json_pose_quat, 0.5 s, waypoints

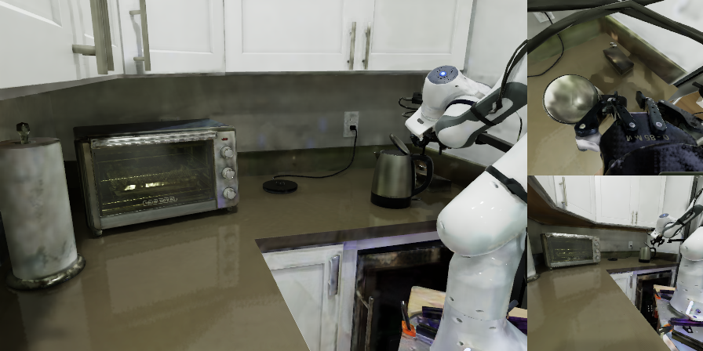R 130 -544 196, 3 -71 -71, -100 -4 0, 41. Camera 86 787 457, 43 -86 -27, -90 -44 0
{"arm": {"position": [0.130, -0.544, 0.196], "rotation": [0.267, 0.667, -0.639, 0.275], "gripper": 0.041}}

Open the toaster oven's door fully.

{"arm": {"position": [0.120, -0.497, 0.260], "rotation": [0.269, 0.664, -0.642, 0.274]}}
